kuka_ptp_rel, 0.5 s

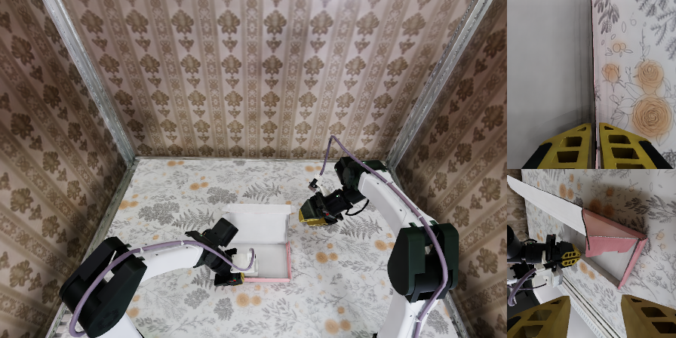R joints 8 110 95 -77 -45 -7, 338 -139 177, -12 70 -71, 20 -68 -71, 39. L joints -37 97 49 -25 25 49, 220 55 27, -5 -49 -87, -100 0 6, 1. Camera -81 7 856, 67 2 -74, 3 -100 0

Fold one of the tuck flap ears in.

R: PTP_REL {A1 1.03, A2 0.61, A3 -0.82, A4 2.44, A5 0.27, A6 1.35}
R: GRIP(39.6)
L: GRIP(0.0)
